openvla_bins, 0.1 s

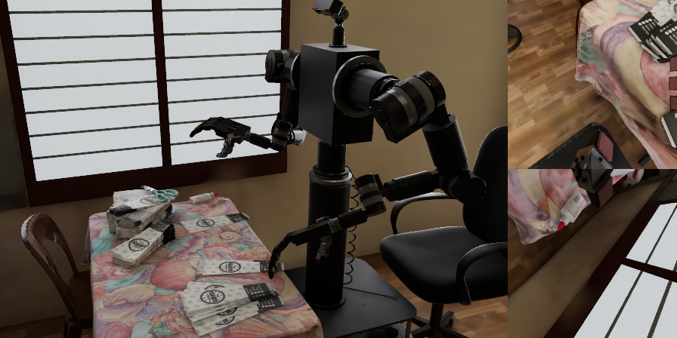R -179 -87 2334, -87 47 -18, -35 -32 88, 117, tips -37 84 168, 68 210 227, 65 238 202, 65 258 170. L 203 339 1744, -17 49 85, 67 -57 47, 117, tips -32 -92 164, 54 -216 210, 50 -244 186, 46 -261 153. Camera 957, 0 -94 -34

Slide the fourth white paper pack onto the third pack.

128 128 128 128 128 128 255 128 128 128 128 128 128 128 128 128 128 128 128 128 127 132 128 128 128 245 128 128 128 128 129 127 128 128 128 128 128 128
